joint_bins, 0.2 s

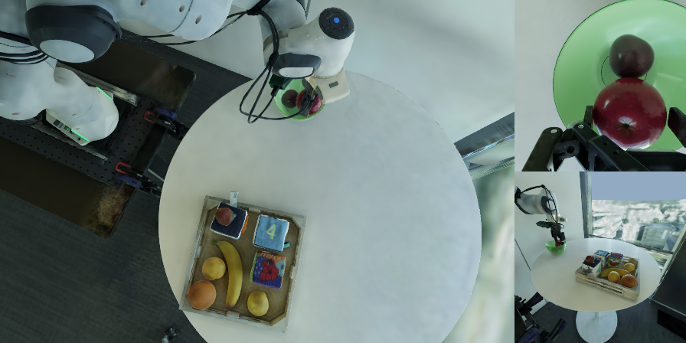R joints 16 29 10 -105 -7 134 29, 587 274 72, 0 0 -100, -1 100 0, 82. Camera 610 -154 977, -8 19 -98, 92 40 0

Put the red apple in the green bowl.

127 121 129 130 130 120 127 235
